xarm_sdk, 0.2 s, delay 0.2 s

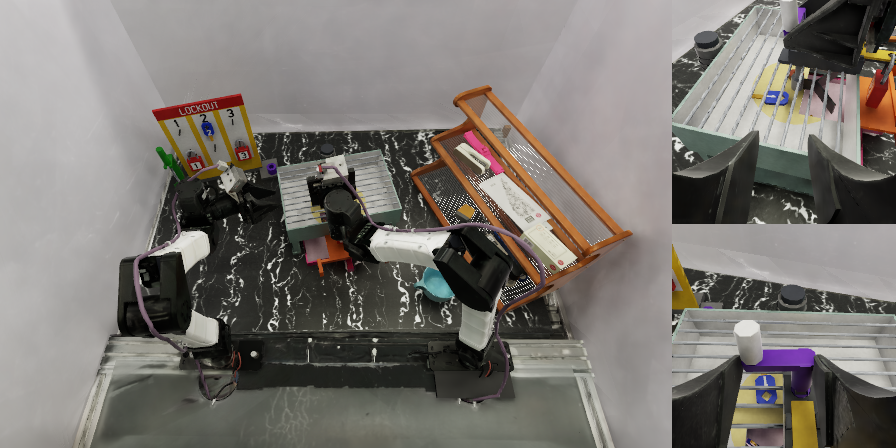R 395 38 212, 98 20 -4, 20 -98 6, 57. L 348 182 194, 44 -89 -4, -90 -44 2, 40. Camera -192 2 962, 51 2 -86, 1 -100 -2
right.set_servo_cartesian([395.1, 38.2, 212.3, 127.1, -86.0, 64.2])
right.set_gripper_position(529)
left.set_servo_cartesian([347.7, 182.3, 193.5, 160.5, -87.3, -44.1])
left.set_gripper_position(370)

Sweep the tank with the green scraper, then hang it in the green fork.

right.set_servo_cartesian([390.4, 35.5, 202.1, 69.0, -88.0, 122.1])
right.set_gripper_position(150)
left.set_servo_cartesian([347.8, 182.4, 193.4, 158.0, -87.2, -41.6])
left.set_gripper_position(369)
